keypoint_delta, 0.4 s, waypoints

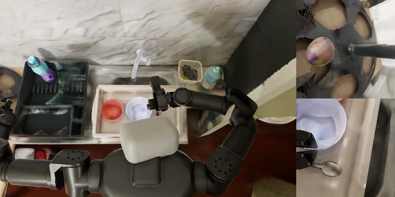R 6 1152 326, -19 97 16, 96 15 23, 3. L -866 1169 318, -65 69 33, 47 1 88, 92. Camera 1215, -1 95 31, 100 1 0

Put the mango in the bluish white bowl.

R500503499481498495519504504 L480518515495501494504503500
